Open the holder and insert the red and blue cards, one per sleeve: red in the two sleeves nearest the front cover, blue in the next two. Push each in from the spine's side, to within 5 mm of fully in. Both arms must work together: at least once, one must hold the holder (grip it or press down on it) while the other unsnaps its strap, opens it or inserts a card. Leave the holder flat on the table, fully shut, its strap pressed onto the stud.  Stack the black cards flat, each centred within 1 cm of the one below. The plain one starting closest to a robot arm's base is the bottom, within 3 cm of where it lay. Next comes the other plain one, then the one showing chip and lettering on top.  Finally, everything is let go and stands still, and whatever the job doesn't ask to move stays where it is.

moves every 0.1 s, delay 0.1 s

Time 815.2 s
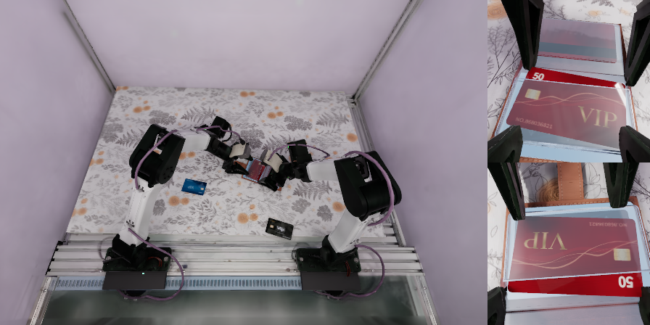C561 R527709354434570527540502592087 L512709356581552475473495404066

R498501500 L505487504503502495500
R498500500 L505487504503502495500
R498500500 L505487504503502494500
R498501500 L505488504504501494500
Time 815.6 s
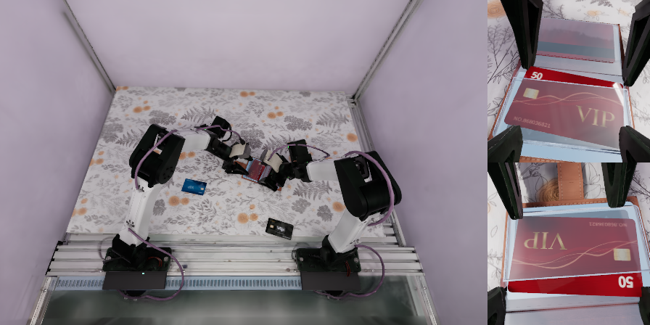C561 R527709354434570527540502592087 L512708356581553474474493404066

R498500500 L505488504504501494500
R498501500 L505489505504501495500
R498501500 L504490504504501495500
R498500500 L503492504503501497500
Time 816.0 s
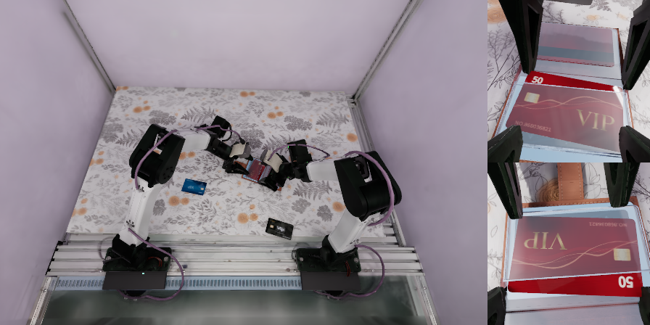C561 R527709354434570527540501592087 L513708356582551474473494404066

R498501500 L502493504503501497500
R498501500 L501495503
R498501500 L501497502
R498500500 L500499502
